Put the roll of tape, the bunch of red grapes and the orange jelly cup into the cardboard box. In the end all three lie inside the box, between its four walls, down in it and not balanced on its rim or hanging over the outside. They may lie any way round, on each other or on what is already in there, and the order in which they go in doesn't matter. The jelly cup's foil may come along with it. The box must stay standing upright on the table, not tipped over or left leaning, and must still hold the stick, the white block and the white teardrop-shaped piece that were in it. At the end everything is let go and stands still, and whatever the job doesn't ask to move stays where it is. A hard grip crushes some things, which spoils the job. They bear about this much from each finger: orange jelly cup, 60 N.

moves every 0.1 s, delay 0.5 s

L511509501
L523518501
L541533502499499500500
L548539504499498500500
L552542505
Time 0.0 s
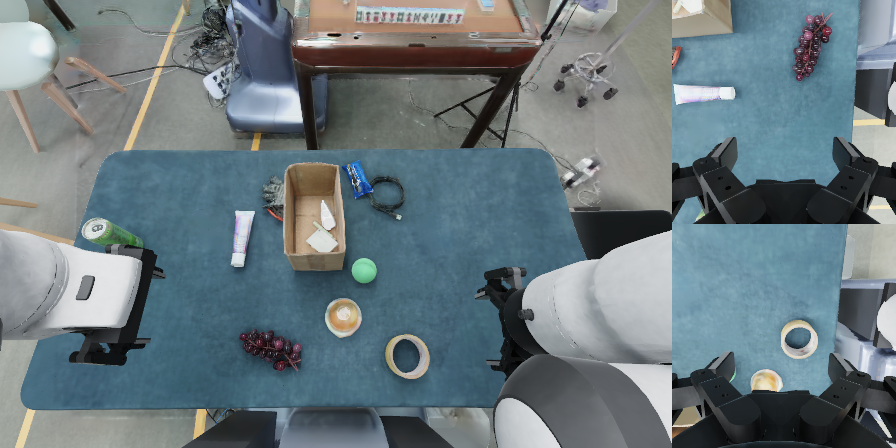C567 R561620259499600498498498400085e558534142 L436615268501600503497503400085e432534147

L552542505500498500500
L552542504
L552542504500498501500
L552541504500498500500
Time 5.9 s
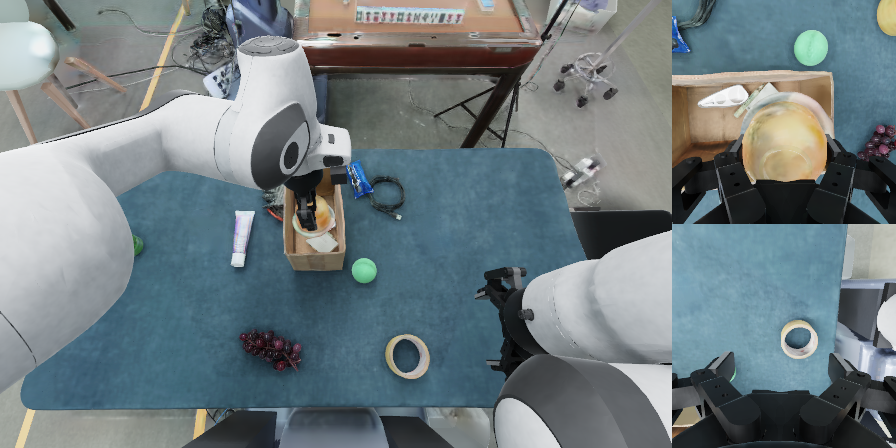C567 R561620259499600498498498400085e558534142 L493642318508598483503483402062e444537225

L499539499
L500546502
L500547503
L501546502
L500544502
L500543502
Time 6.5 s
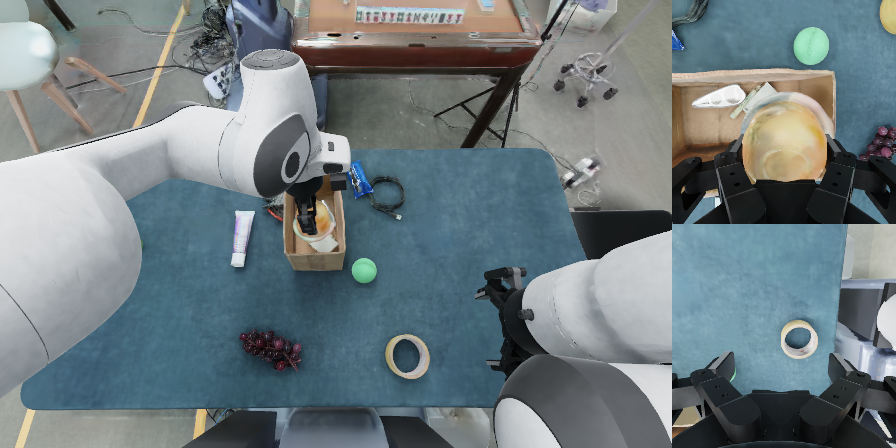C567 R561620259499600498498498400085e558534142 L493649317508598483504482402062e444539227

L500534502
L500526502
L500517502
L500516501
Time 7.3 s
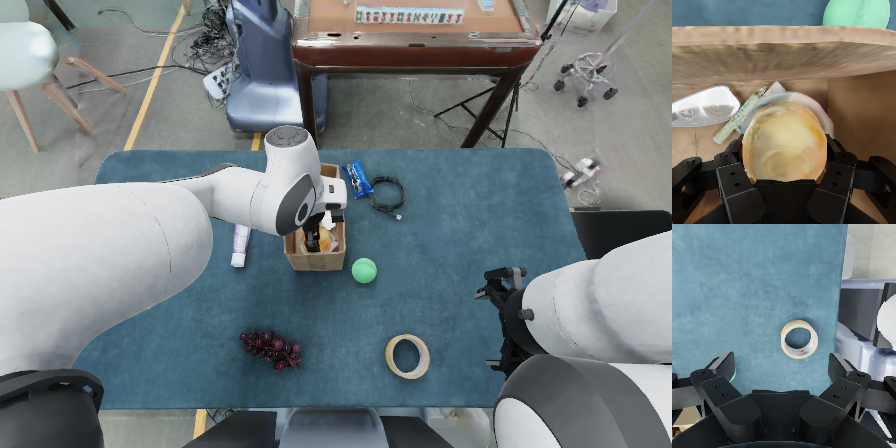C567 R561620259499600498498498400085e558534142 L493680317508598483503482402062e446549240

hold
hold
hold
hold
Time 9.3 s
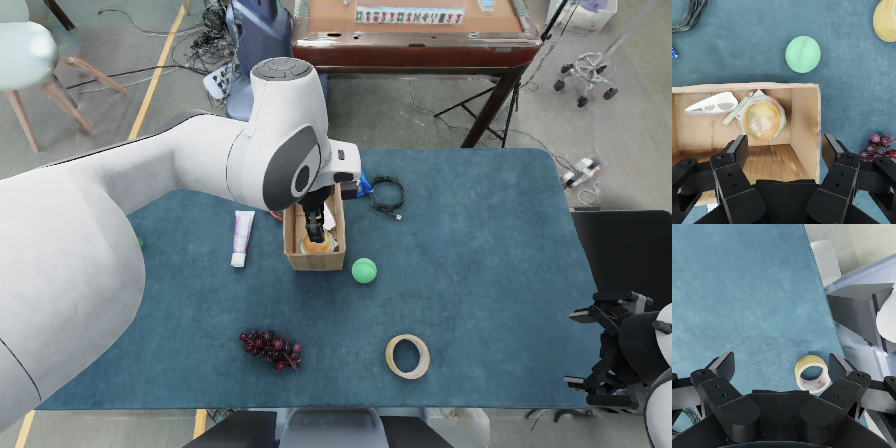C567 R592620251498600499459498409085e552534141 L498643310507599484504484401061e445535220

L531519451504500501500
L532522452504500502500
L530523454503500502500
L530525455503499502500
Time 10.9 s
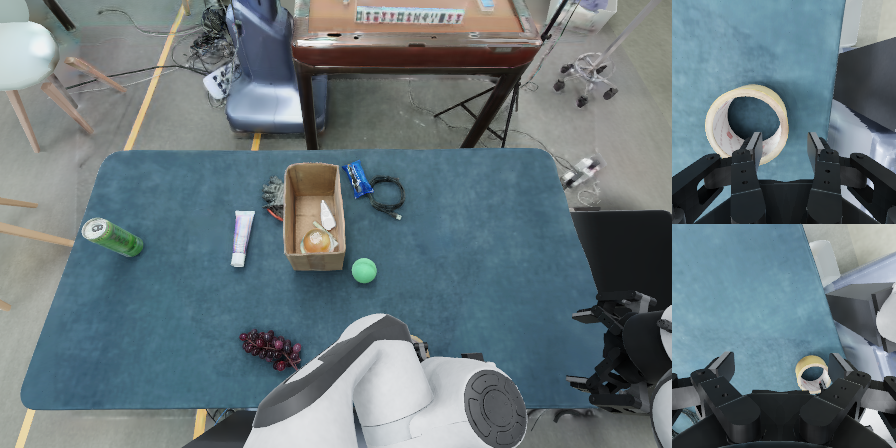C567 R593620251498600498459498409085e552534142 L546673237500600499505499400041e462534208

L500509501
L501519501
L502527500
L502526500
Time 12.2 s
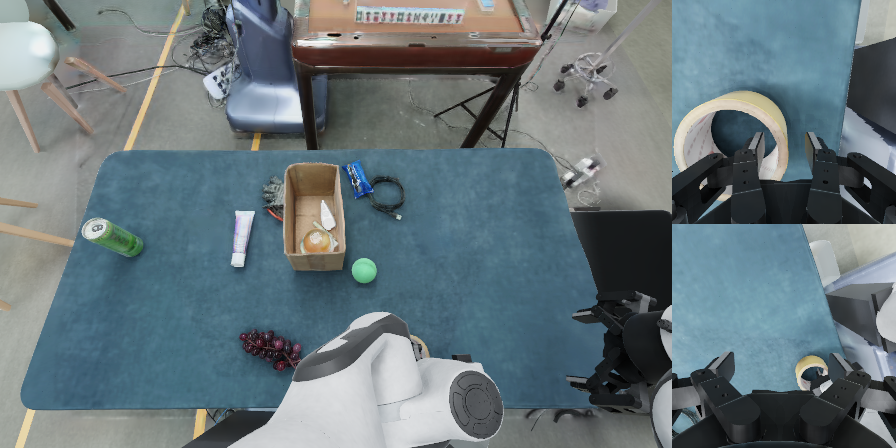C567 R593620251498600498459498409085e552534142 L546686237500600499505499400033e469541215

L500502500500500500490
L500487500
L500472500
L494449509
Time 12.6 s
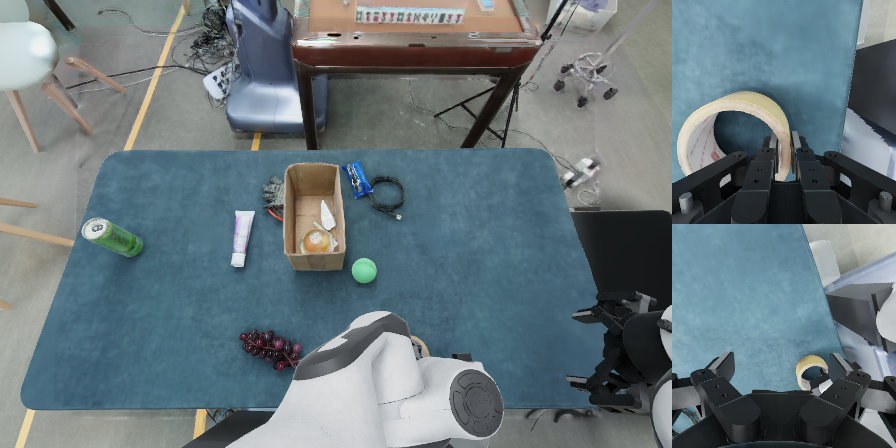C567 R593620251498600498459498409085e552534142 L546686237500600500505499400010e469541215

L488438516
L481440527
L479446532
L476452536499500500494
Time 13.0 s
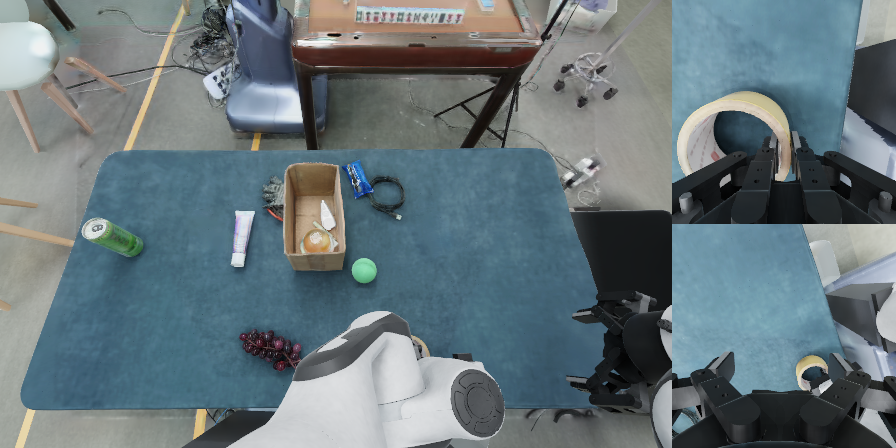C567 R593620251498600498459498409085e552534142 L547684238500600499505499400010e468539214

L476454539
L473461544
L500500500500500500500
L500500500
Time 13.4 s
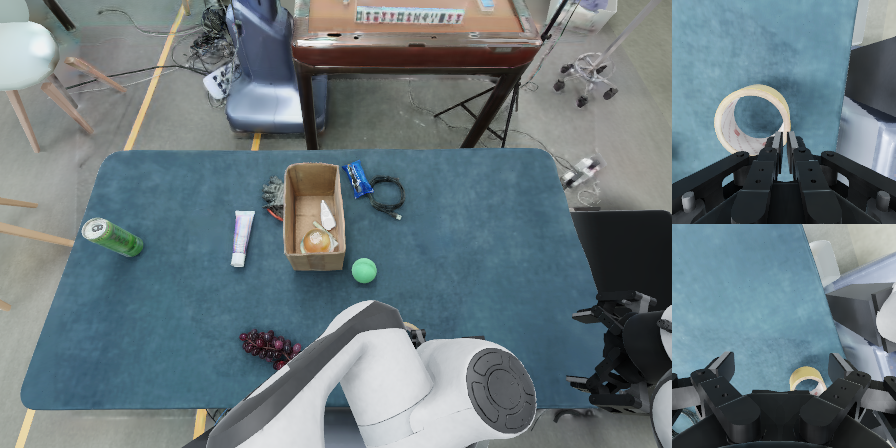C567 R593620251498600498459498409085e552534142 L542660246500600500505500400004e456531202

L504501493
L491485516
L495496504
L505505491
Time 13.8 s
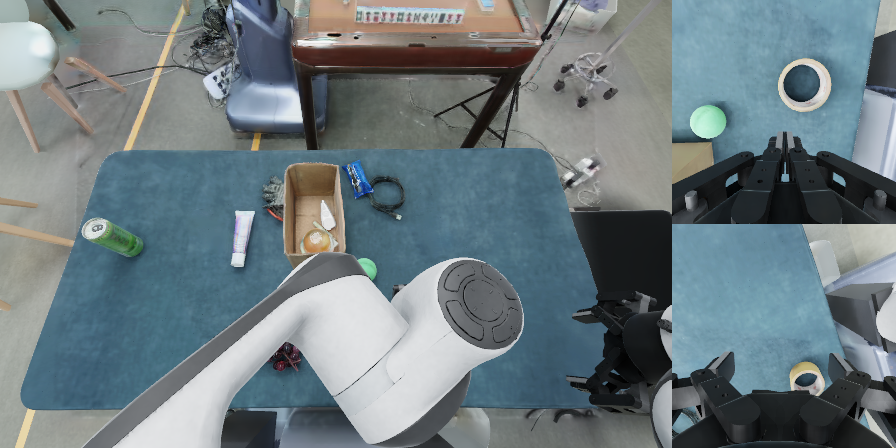C567 R593620251498600498459498409085e552534142 L532644263500600500506500400001e450528195

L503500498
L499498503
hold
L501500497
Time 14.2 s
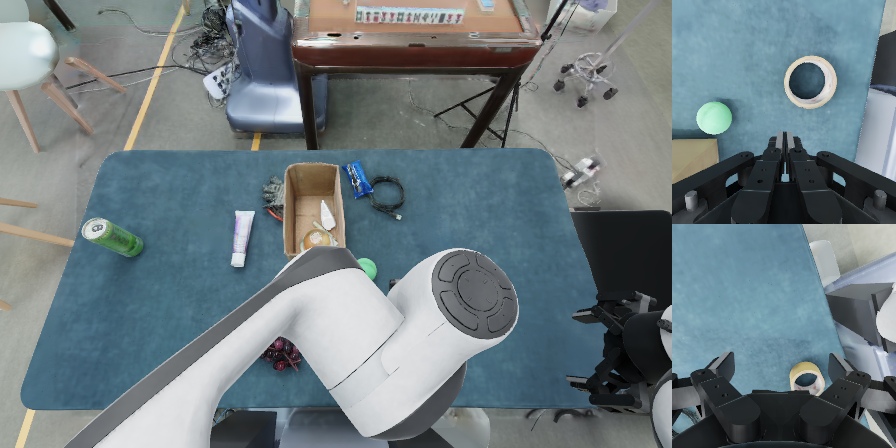C567 R593620251498600498459498409085e552534142 L532644262500600500505500400001e449528195

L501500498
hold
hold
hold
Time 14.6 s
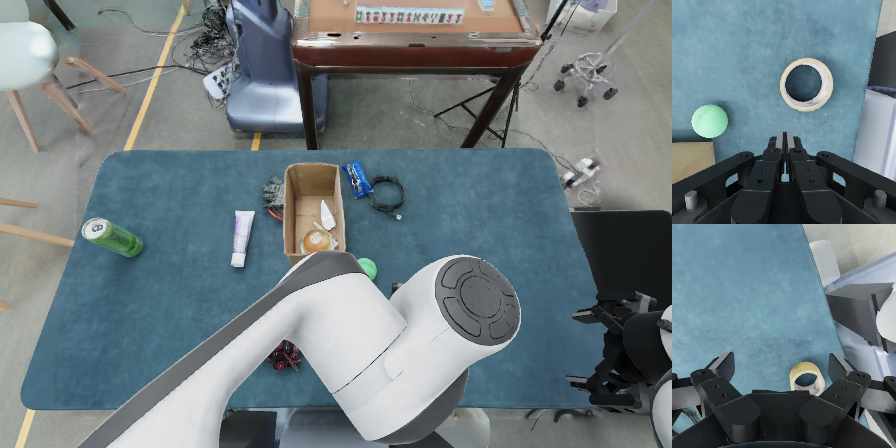C567 R593620251498600498459498409085e552534142 L533644262500600501506501400001e450528195

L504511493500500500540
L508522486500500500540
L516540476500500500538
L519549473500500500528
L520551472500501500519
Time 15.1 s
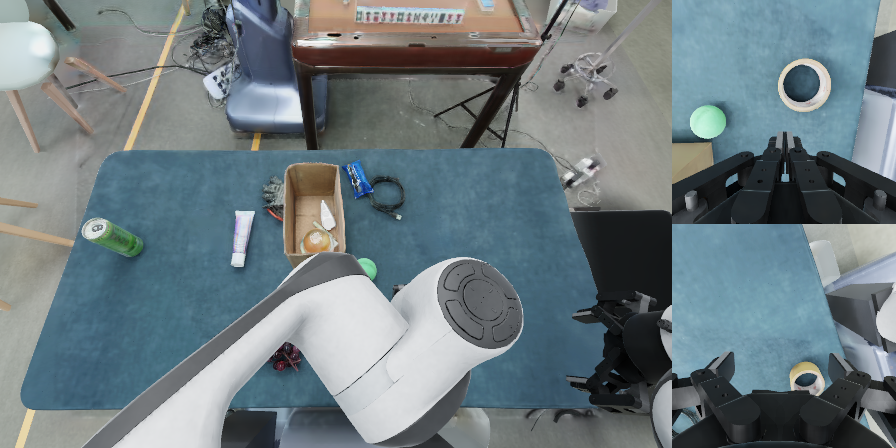C567 R593620251498600498459498409085e552534142 L533644262500600500506500400001e450528195

L519548474500500500510
L514534482
L510524488
L505509498
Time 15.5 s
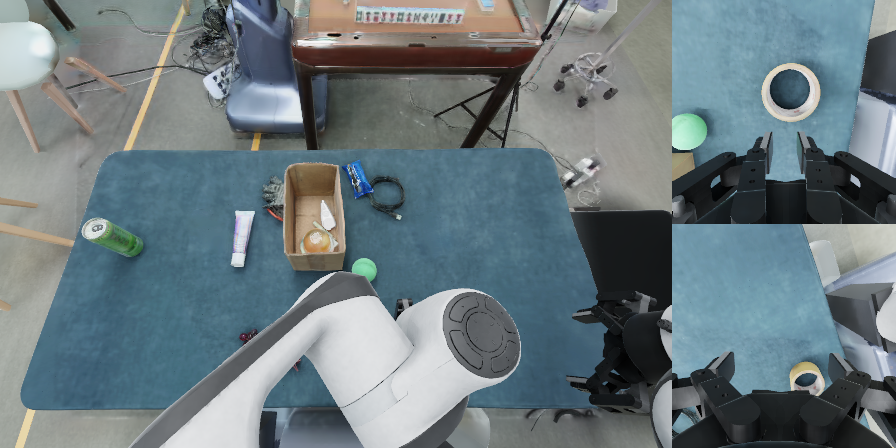C567 R593620251498600498459498409085e552534142 L536655254500600500506500400028e453529199

L503503500
L502500502
hold
hold
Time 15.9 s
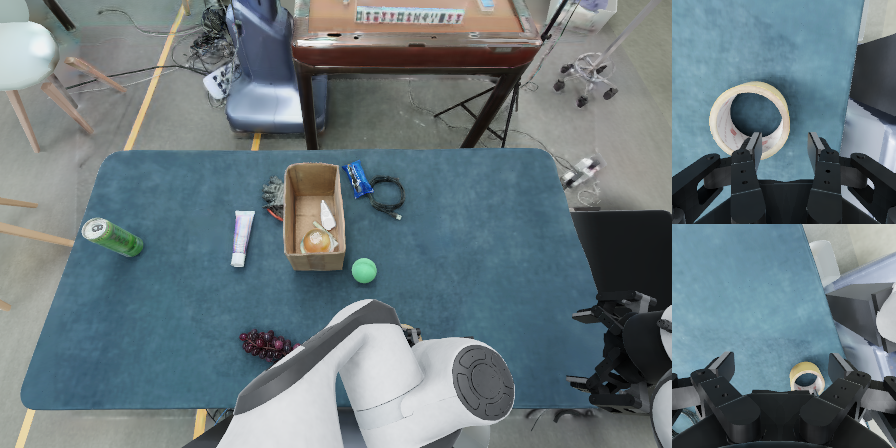C567 R593620251498600498459498409085e552534142 L543672243500600499506499400042e460534209

hold
L501511500
L501521500
L502527500
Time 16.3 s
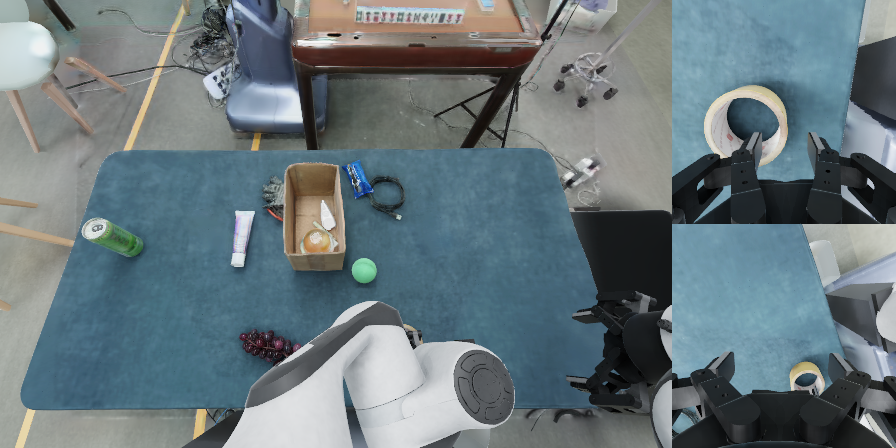C567 R593620251498600498459498409085e552534142 L543673243500600500506500400042e462536211

L502525502
L502517502
L501514501
L501508500500500500460
L501503501500500500460
L501500501500500500461
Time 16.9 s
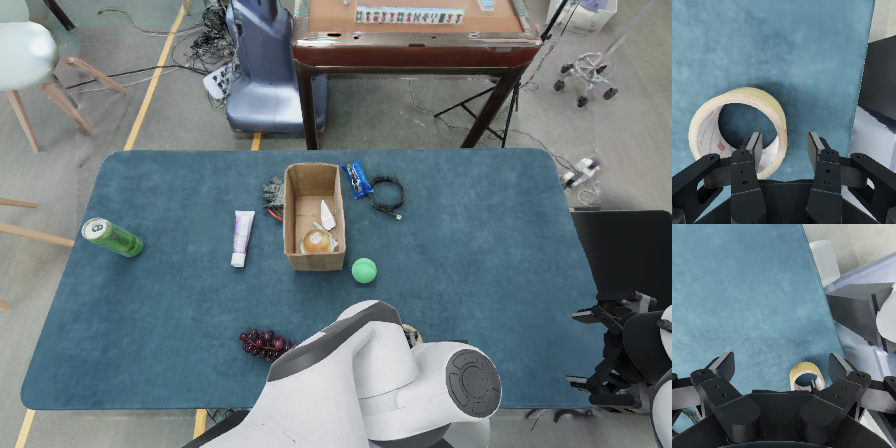C567 R593620251498600498459498409085e552534142 L543681243499600499506499400042e465538214

L500500500500501500472
L500501499500501500481
L500501500500500500490
L500502500500500500490
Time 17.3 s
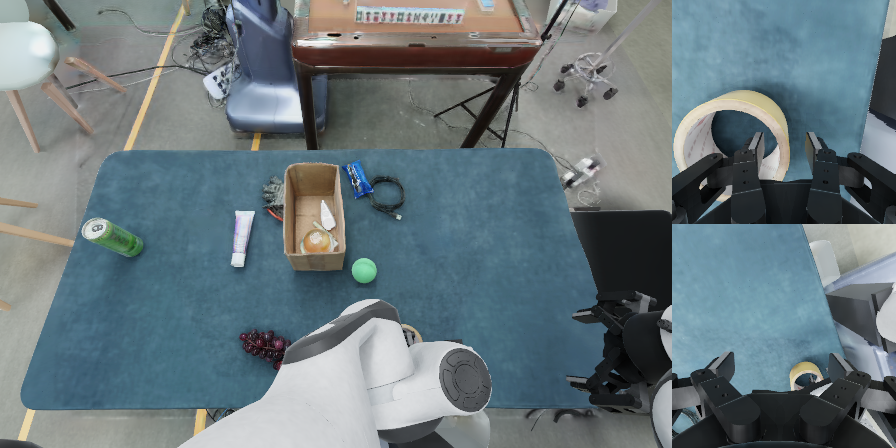C567 R593620251498600498459498409085e552534142 L544686243499600499506499400033e468541217

L500502500500500499490
L500488500
L500474500
L495452507
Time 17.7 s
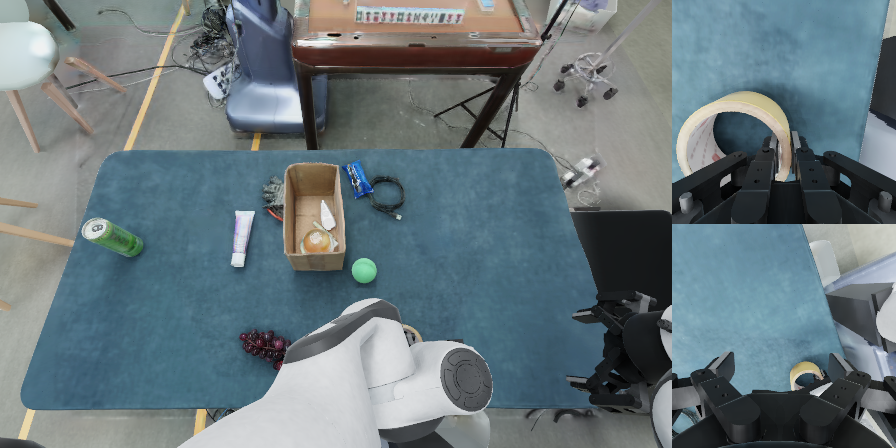C567 R593620251498600498459498409085e552534142 L544686243499600499505499400010e468541217

L490440513
L483441524
L480447530
L478452535
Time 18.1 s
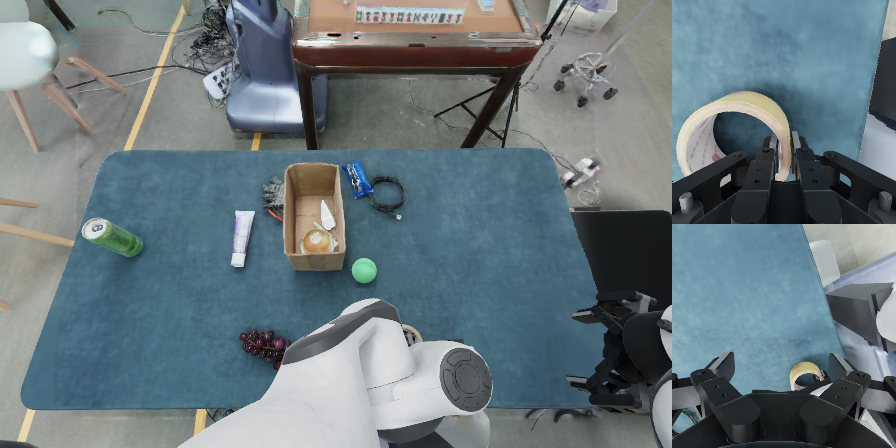C567 R593620251498600498459498409085e552534142 L544684243500600499505499400010e466540216

L478452536
L475459540
L472467545
L470481551
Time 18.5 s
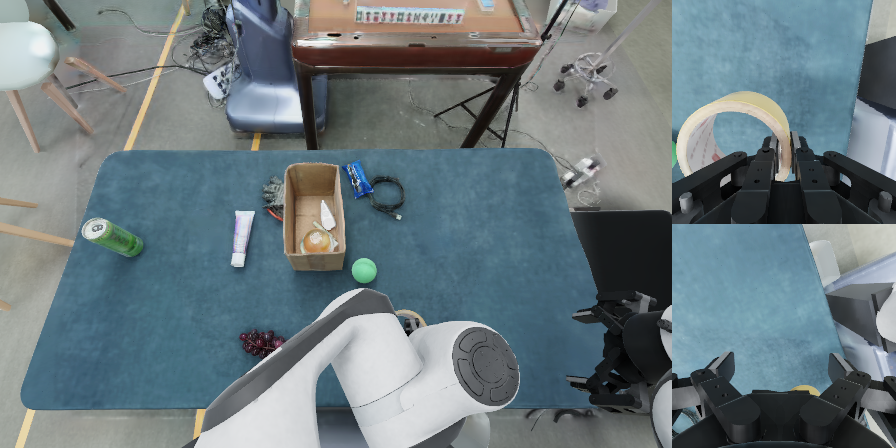C567 R593620251498600498459498409085e552534142 L540662251500600500506500400010e456531204

L469487553
L470495554
L469498555
L469500555
